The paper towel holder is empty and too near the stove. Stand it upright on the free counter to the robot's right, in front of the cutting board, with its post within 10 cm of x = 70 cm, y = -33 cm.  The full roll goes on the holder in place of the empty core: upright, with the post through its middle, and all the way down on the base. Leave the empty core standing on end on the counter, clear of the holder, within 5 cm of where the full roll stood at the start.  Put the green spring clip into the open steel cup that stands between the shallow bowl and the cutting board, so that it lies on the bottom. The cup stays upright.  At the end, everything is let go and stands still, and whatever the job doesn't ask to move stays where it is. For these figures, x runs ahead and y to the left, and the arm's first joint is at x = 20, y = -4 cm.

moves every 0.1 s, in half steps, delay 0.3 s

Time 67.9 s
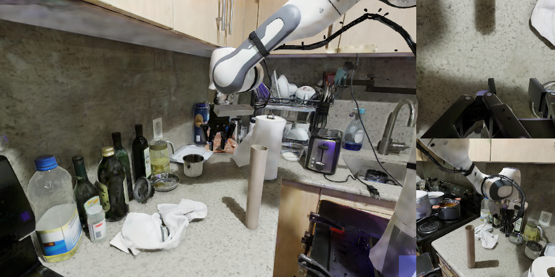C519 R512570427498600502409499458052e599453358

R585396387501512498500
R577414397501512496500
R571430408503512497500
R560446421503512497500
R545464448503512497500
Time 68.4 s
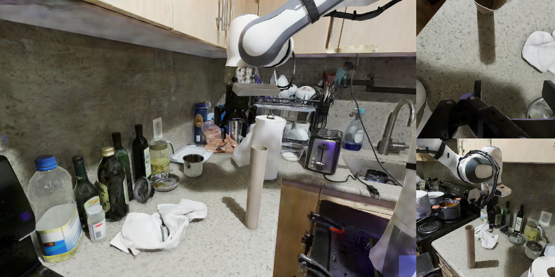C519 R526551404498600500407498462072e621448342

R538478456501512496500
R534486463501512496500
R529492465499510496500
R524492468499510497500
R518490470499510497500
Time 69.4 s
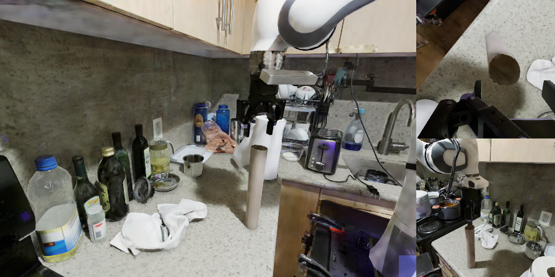C519 R537547389500600501406500467072e639450330

R504488482498508499500
R502486488498508499500
R499486491498508499500
R497486495498508499500
R496488494498508499500
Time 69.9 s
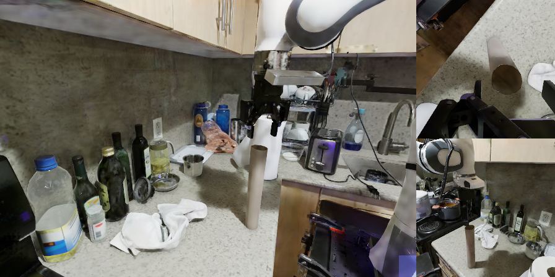C519 R539547386500600501405500468072e642451329

R496488494496506499500
R495488496
R494490500
R494490504
R494494504
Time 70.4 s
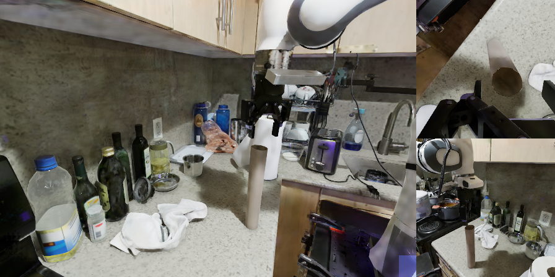C519 R539546385500600500405500470072e642451328

R496498505
R497502503
R497504501
R497504501
R497504501
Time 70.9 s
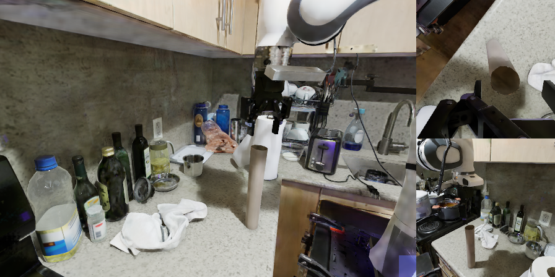C519 R539544385500600500404500471072e642451329

hold
hold
hold
hold
R501526509
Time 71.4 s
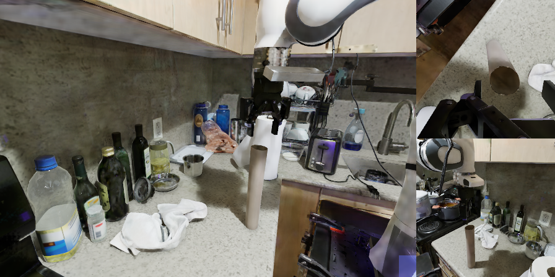C519 R539545385500600499404500471072e641451330

R501554517
R502576520
R501590522
R502582518
R504570514505498504500
R504548512505498504500
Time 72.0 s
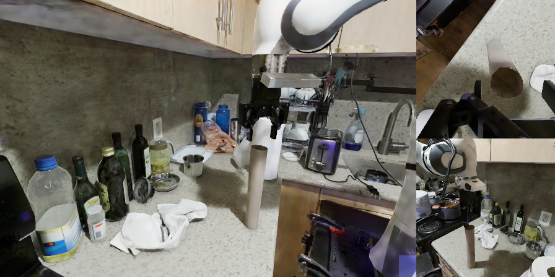C519 R538552387501600498404501472072e639450331

R505534510505498504500
R505520510507498504460
R505514510507498504460
R505510510507498504460
R505510510505498504460
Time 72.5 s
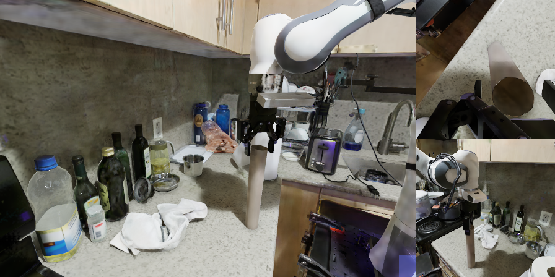C519 R538560387502600497404501472069e634449334

R507510511505498504460
R507510511505498504460
R508510509505498504460
R506510506506496502460
R507510504506496502490
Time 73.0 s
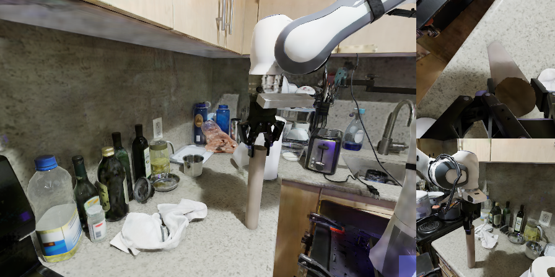C519 R538560388501600497404500472047e634449334

R507510504506496502490
R507510504
R507510504
R508486509
R508464513
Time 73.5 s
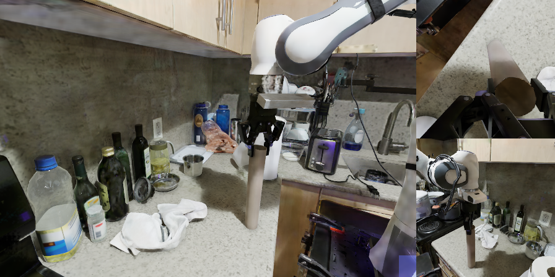C519 R538560388501600498404500472046e635449334

R514450532
R520440547
R532446568
R538458582
R534472568
R533480572
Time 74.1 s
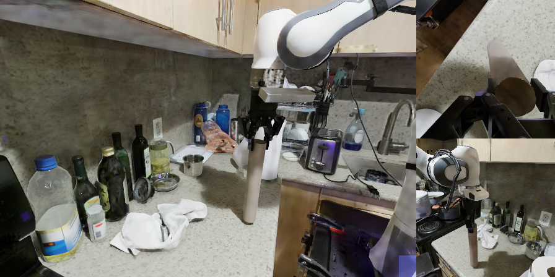C519 R539555393498600500404498471046e636449333

R531486576498498493490
R527490570498498493490
R530492580498498493490
R532492587498498493490
R527492577498498493490
